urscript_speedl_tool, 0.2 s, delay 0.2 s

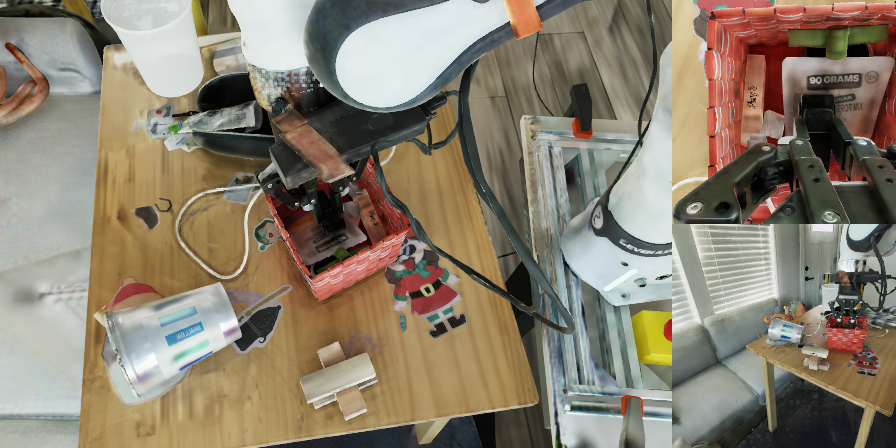R -11 561 304, 12 96 -24, -89 0 -46, 23. Camera 625, 0 89 45, 100 0 0

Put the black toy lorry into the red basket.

speedl(in_tool([0.001, -0.002, -0.001, 0.00, 0.00, 0.00]), a=5)
rq_move(255)
